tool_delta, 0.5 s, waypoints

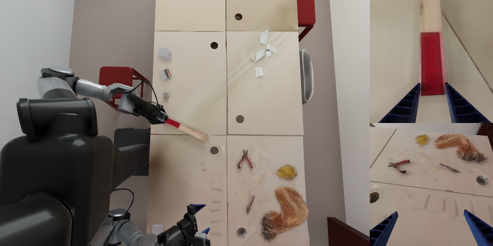R 96 677 -382, 80 59 13, 16 -1 -99, 103. L -124 879 95, 56 78 -27, -44 0 -90, 41. Camera 914, 0 100 8, 100 0 0

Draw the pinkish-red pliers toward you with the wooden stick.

L531499463500500500479
